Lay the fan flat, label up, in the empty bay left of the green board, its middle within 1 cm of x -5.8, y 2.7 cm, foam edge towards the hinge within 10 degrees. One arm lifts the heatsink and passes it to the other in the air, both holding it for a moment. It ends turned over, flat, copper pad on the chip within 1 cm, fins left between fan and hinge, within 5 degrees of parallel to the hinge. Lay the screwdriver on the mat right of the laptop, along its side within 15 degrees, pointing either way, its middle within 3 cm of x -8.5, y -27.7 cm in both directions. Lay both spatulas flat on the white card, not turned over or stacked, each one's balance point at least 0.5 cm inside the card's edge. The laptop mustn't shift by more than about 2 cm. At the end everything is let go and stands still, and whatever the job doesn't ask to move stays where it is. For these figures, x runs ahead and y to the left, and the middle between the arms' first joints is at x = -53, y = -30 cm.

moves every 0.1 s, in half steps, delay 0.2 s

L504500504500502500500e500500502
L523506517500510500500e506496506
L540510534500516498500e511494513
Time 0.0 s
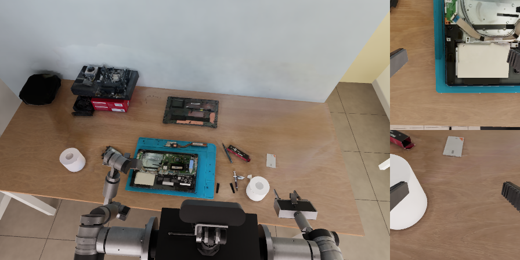C556 R614788350504562578600500495093e622768225 L418787382502595531599501490092e406771325

L557512549500522496500e513490519
L574514558500530496500e518486525
L586518565502534496500e520484529
L598522570502536494500e522480531
L606524570502538494500e526476535
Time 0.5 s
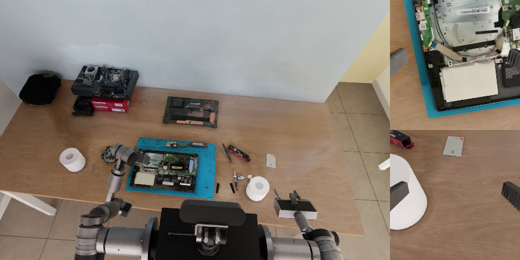C556 R614788350504562578600500495093e622767225 L430790394510595530596499471092e408769329

L612526567504538494500e526474535
L614528563506538492500e526472535
L612528560506538492500e528470534
L607528556506534492500e528466534
L599528552508530492500e528466532
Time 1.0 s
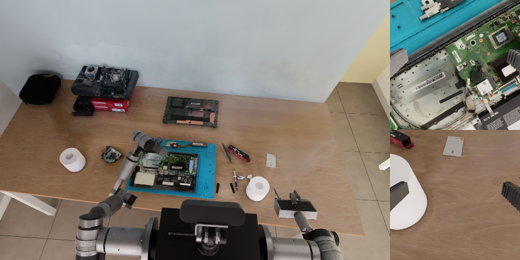C556 R614788350504562578600500495093e622767225 L458798413526593527579495439092e415762338

L589528547508528494500e528466530
L579526541508524496500e526464529
L566522536508520496500e523466525
L554520533508516496500e521470521
L544518529508512498500e519474517
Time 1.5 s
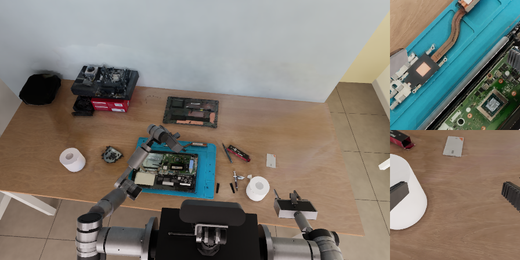C556 R614788350504562578600500495093e622767225 L481805426538589525560496420092e421753346

L531516522506510500500e517478513
L523510515504506500500e513484509
L514506507e506492506
L508504502e502498502
L506502498
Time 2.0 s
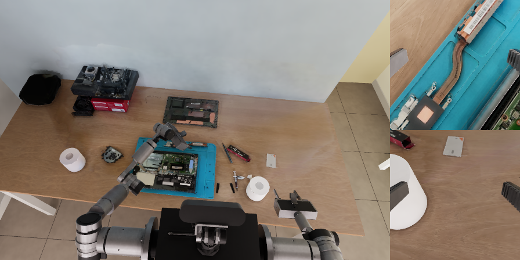C556 R614788350504562578600500495093e622767225 L490809433542587526554500416092e425748350

L504502496
L504502498
L504502498
L504502498
hold
hold
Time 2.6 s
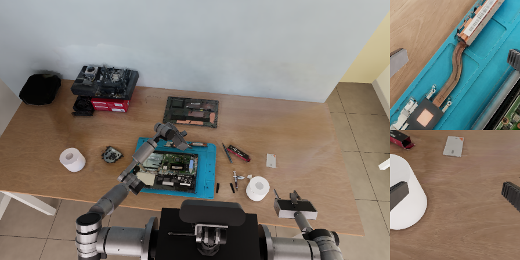C556 R614788350504562578600500495093e622767225 L490809433542587526553500415092e425747351

hold
hold
L500506500502502500460
L500512500502504500460
L502516500500502500460
L502516502498502500460
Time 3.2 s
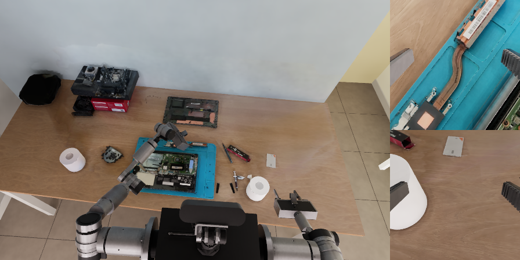C556 R614788350504562578600500495093e622767225 L491809434543586527552501415075e426747351

L502514502500502500473
L502514502500502500486
L502516500500502500495
L502514500
L502516500
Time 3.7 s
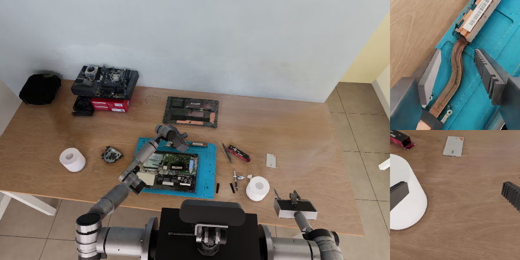C556 R614788350504562578600500495093e622767225 L491814433543587525550500413031e427747351

L500516500
L500512500
L500506500
L500504500
L500504500
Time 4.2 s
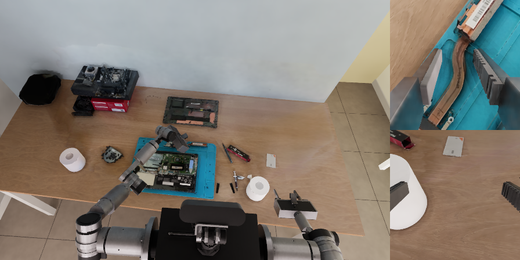C556 R614788350504562578600500495093e622767225 L491817434543587526550501413029e427747351

L502504500
L500504500
L500504502
L500506500
L500500500
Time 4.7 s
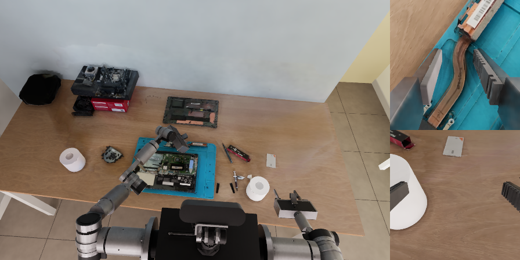C556 R614788350504562578600500495093e622767225 L491818434543587525550501413029e428747351

L500500500
L498502498
L498498498
hold
L500500500500500500471
L500502498500500500471
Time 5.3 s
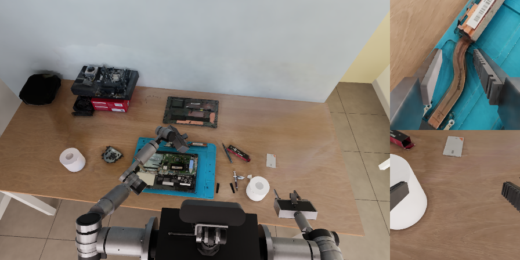C556 R614788350504562578600500495093e622767225 L491818434543586526550501413029e427747350

L500502500500500500482
L500500500500500500490
L500500500500500500490
L500500500500500500490
L500484500
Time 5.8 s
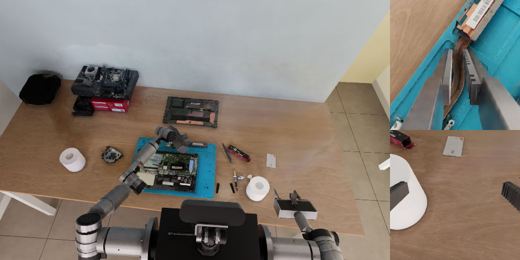C556 R614788350504562578600500495093e622767225 L492818434544586526549501413011e427747351

L500472500
L506456506
L513440513
L513432517
L515432517
L509460512
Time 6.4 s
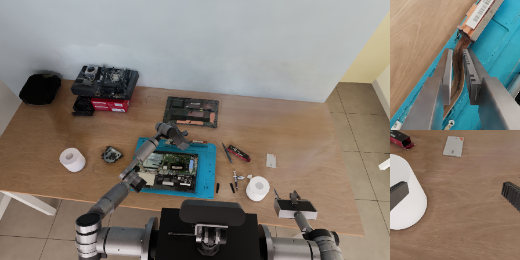C556 R614788350504562578600500495093e622767225 L492809435542587525550500413010e428744352

L502488504
hold
hold
hold
hold
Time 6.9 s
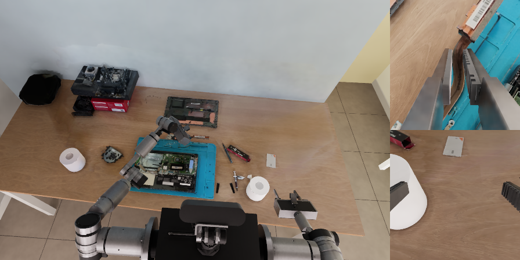C556 R614788350504562578600500495093e622767225 L494801437543587526549501413010e429740354

L510498497498496496490e504500500
L533494490491488483490e508508494
L559484484482478465490e513520487
L583472479475468451490e519530479
L591460479466460440490e522540471
L585448485456454430491e526544464
L572438496449450425491e530544460
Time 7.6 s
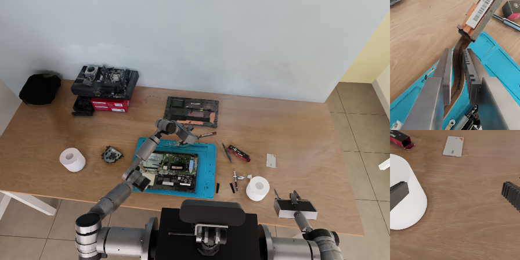C556 R614788350504562578600500495093e622767225 L508796433562575523562471428010e432745350

L549432509445448421491e531546454
L517438521439446421491e533544450
L488448531437448422491e533542448
L462462536441450425491e531536448
L442480537444454433491e529532448
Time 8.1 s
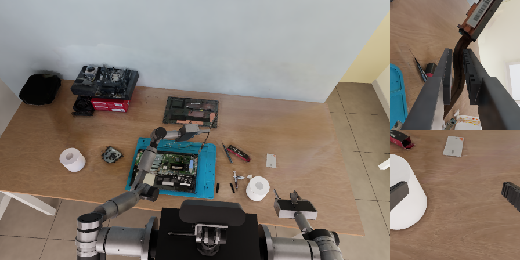C556 R614788350504562578600500495093e622767225 L521779436588531536536407491010e440757339

L432496532450460441491e525524454
L433506524461468450491e522520461
L447512515472476464491e516512471
L468508508485486479491e509508481
L490504503496496492491e504502494
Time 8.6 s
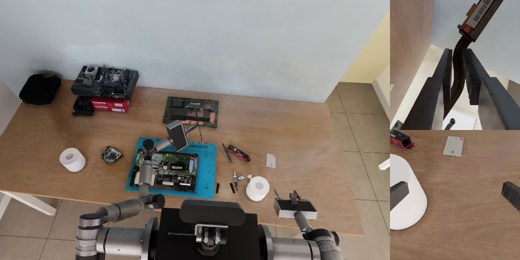C556 R614788350504562578600500495093e622767225 L505776444579504561475411538010e446764327

L498500500
hold
hold
hold
hold
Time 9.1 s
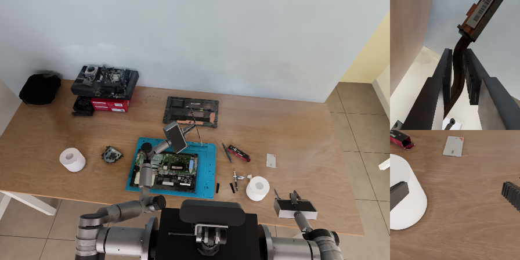C556 R614788350504562578600500495093e623768229 L502778445577502564468415541010e448765325

R502470534497494514500
R502442566494488530500
R505428578496488532500
R503426580496488534500
R503426578496488534500
R503426578496488532500
R503456546499492518500
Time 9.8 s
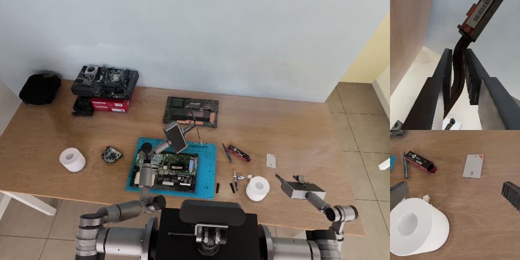C556 R614774367478564574596528504093e638775262 L502778445577502564468415541010e448765325

R501486510
hold
hold
hold
R498502506500500502500e496502502
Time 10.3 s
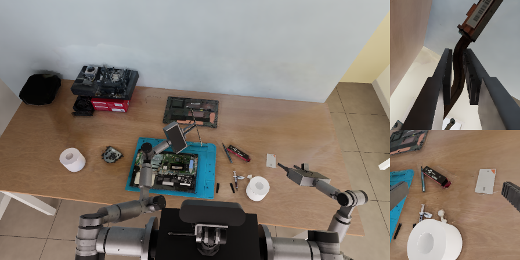C556 R615766375468562572592539508093e642774278 L502777445577502564468415541010e448765325

R489504519500498508500e487506511
R476504533501496518500e473512520
R463506548502496526500e462516528
R448510563502494532500e450518537
R432512574500492536500e439516546
R419514579500490540500e431514552
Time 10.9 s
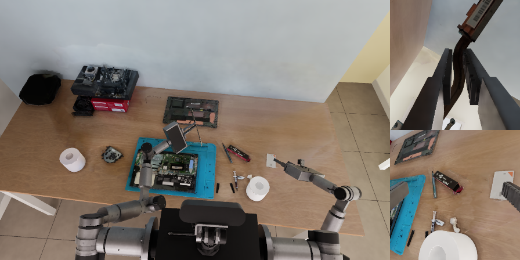C556 R608768384457556571585552510093e635776282 L502777445577502564468415541010e448765325

R401516582500488542500e423510553
R381520581496488542500e417504555
R364518578496488540500e415498555
R348518569496486538500e413492553
R335516558494484534500e415484551
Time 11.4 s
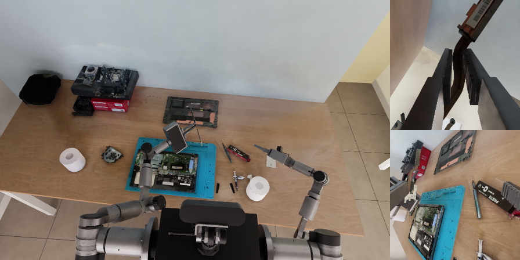C556 R582773405433535565558580516093e616779296 L502777445577502564468415541010e448765325

R330514542492482529500e419480547
R331510526491484525500e424476541
R339506514493484520500e430476530
R356504503495484514500e442476527
R381502495495488510500e453480519
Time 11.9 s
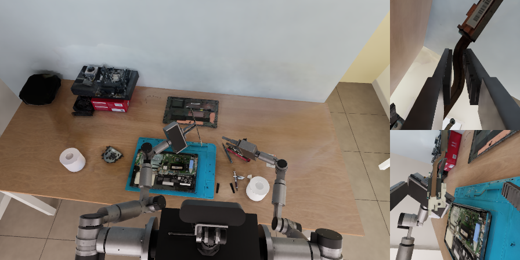C556 R538778417417518552531594517093e595775308 L502777445577502564468415541010e448765325

R411502491496492506500e465484512
R449500493498494504500e480490507
R482500497e492496504
hold
hold
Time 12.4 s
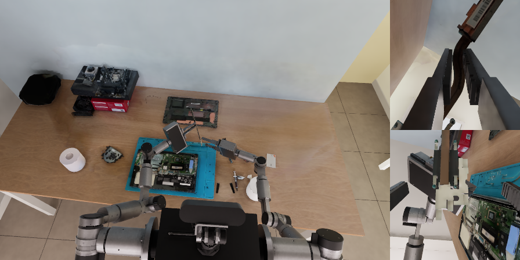C556 R514779416411513544522596516093e584770312 L502777445577502564468415541010e448765325

hold
hold
R496500496498502500464
R494500494498504500464
R494500494498502500475
R494502494498502502488
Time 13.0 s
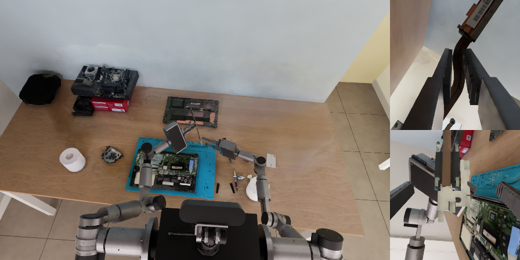C556 R514778416411513545522596515075e584770311 L502777445577502564468415541010e448765325

R494502494498504502495
R494502494
R494500494
R494500496
R494502498
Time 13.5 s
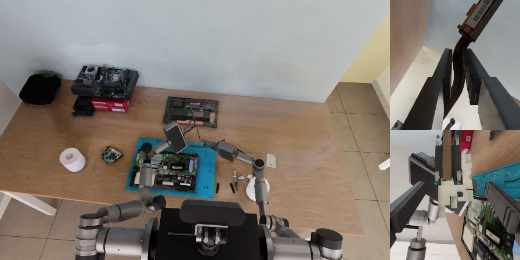C556 R512778415412513546521597514058e582772309 L502777445577502564468415541010e448765325

R496502500
R496502498
R494502498
R494502498
R496500498
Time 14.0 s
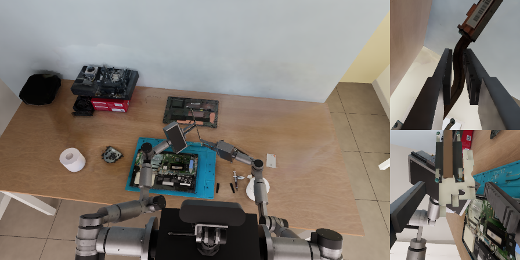C556 R511779415412512547521597514058e581772308 L502777445577502564468415541010e448765325

R494500498
R494502498
hold
R496502500
R496502500
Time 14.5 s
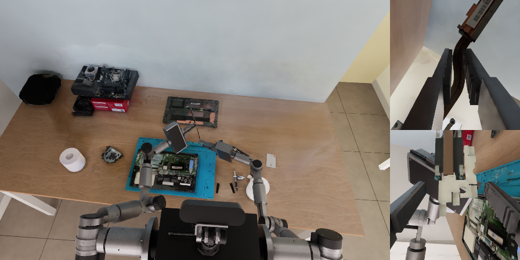C556 R509779414412512547521597514058e580772308 L502777445577502564468415541010e448765325

R498500500498500500460
R500500500498502500460
R500500500500502500460
R500500500500500500462
R500500500500500500462
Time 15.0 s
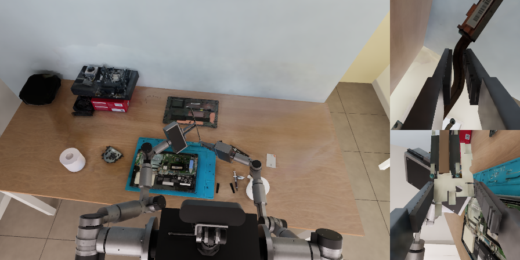C556 R509780414413513547522597513039e580772307 L502777445577502564468415541010e448765325

R500500500500500500462
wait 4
L500500500500500500515
L500502500500500500515
L500500500498500500509
hold
hold
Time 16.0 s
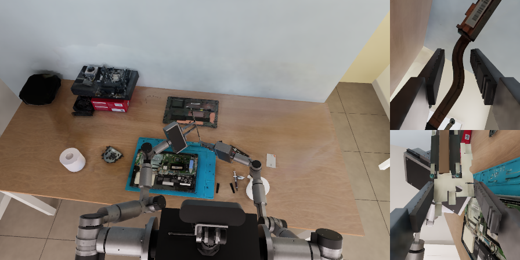C556 R509780414413513547522597513039e580772307 L502777445577502564468415541024e448765325

hold
L490500493500500500540
L481500485500500500540
L483498487500500500540
L459472482503508514540
